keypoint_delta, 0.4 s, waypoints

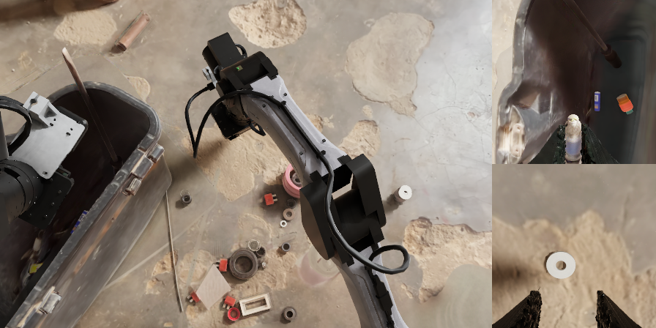R -15 828 360, -7 99 12, 87 0 49, 39. L -264 539 172, -14 87 48, 84 36 -41, 13. Camera 877, 0 95 32, 100 0 0

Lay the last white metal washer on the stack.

R492518500496500497504500503 L484500508481492510503500498
